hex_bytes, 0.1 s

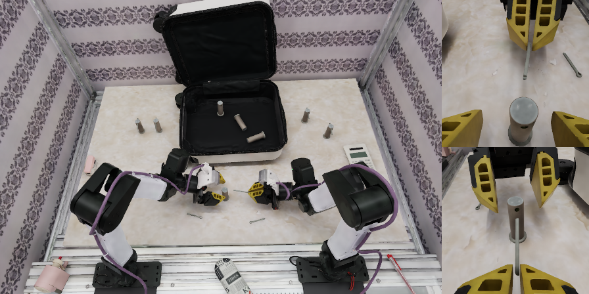R 61 918 405, -95 30 11, 13 5 99, 3. L -36 920 419, 90 44 0, 1 -1 -100, 51. Camera 977, -4 84 54, 100 4 0

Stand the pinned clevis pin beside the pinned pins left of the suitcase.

7FF7F880C8027F47FEFFF8047FC803800800800736
